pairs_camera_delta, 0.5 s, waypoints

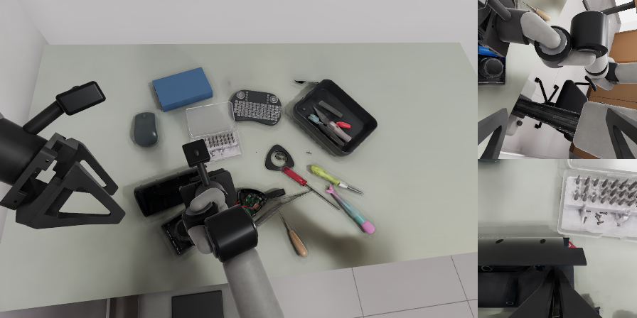R -83 49 580, -30 -23 93, 92 -32 22, 4. L -161 51 320, 67 52 53, 49 23 -84, 88. Camera 607, 10 -35 -93

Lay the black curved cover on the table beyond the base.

R: position x=-1 y=+0 z=+2 rotation rx=+0.2 ry=-0.2 rz=+0.3 grip=-4 | L: position x=+0 y=+0 z=+0 rotation rx=+0.0 ry=+0.0 rz=-0.1 grip=+1
